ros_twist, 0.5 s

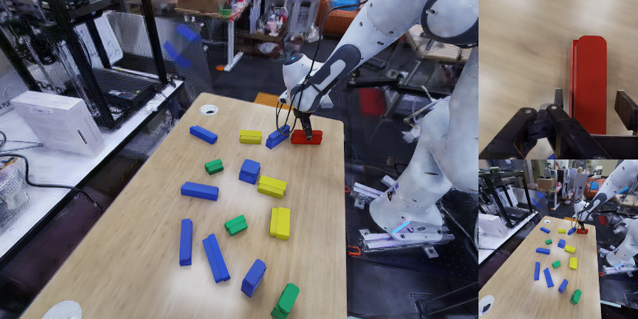R 286 -317 49, -38 -5 -92, -17 99 1, 56. Camera 478 506 686, 8 -69 -72, -99 -16 5

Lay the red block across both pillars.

twist: {linear: {x: -0.003, y: 0.000, z: -0.006}, angular: {x: 0.00, y: 0.00, z: 0.00}}
gripper: {position: 0.057}
